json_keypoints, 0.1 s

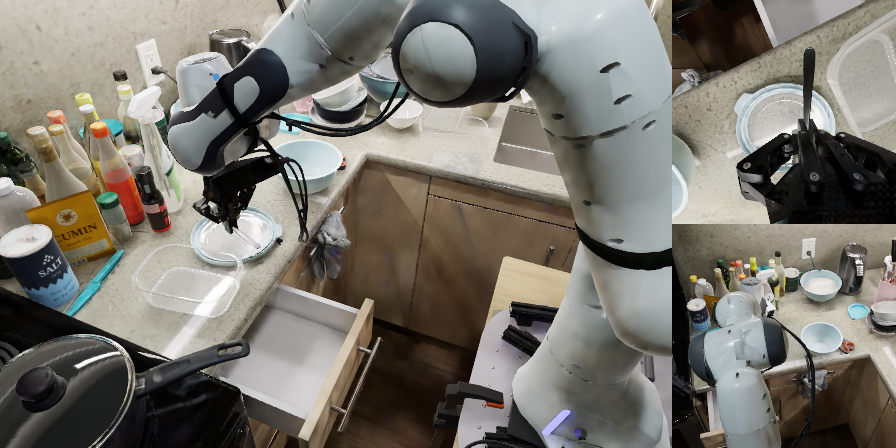R 656 -63 75, 0 1 -100, 37 93 0, 8. Camera 167 482 674, 32 -69 -65, -91 -42 0
{"arm": {"points": [656.0, -63.2, 195.4, 650.7, -75.7, 75.3, 661.2, -49.3, 75.5]}}

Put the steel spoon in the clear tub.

{"arm": {"points": [664.4, -40.0, 217.3, 655.0, -48.8, 97.6, 660.4, -29.4, 97.4]}}
